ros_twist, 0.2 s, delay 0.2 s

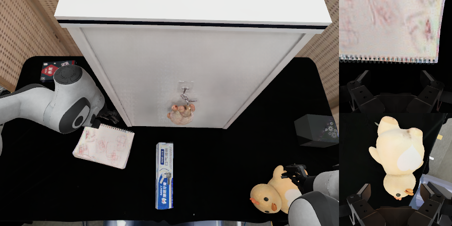R 381 -381 160, 1 0 -100, -92 -38 -1, 85. L 608 270 33, -1 0 -100, 15 99 0, 85. Camera 351 -9 800, 37 2 -93, 8 -100 1

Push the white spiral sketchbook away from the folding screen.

right_twist: {linear: {x: 0.000, y: 0.000, z: 0.000}, angular: {x: 0.00, y: 0.00, z: 0.00}}
right_gripper: {position: 0.085}
left_twist: {linear: {x: 0.000, y: 0.000, z: -0.002}, angular: {x: 0.00, y: 0.00, z: 0.00}}
left_gripper: {position: 0.085}
